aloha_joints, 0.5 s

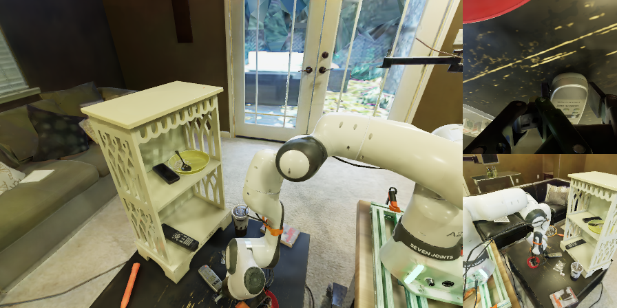R joints -3 84 17 -88 -132 145 145, 543 144 17, 48 -18 -86, 36 93 0, 40. Camera 250 559 968, 40 -76 -52, -90 -44 -4
[-0.045, 1.473, 0.295, -1.532, -2.297, 2.529, 2.537, 0.47]

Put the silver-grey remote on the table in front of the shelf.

[-0.051, 1.447, 0.298, -1.570, -2.289, 2.527, 2.548, 0.88]
